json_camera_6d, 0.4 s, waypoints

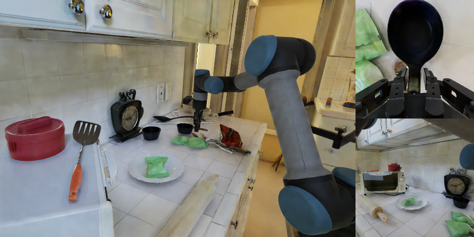R 105 47 1210, -6 95 30, 30 -27 91, 27. Camera 461, 6 -95 -31
{"arm": {"position": [0.105, 0.047, 1.210], "rotation": [-0.952, -0.142, 0.272, 0.302, -0.274, 0.913], "gripper": 0.027}}

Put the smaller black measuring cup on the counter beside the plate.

{"arm": {"position": [0.109, -0.035, 1.185], "rotation": [-0.952, -0.145, 0.271, 0.302, -0.277, 0.912], "gripper": 0.000}}
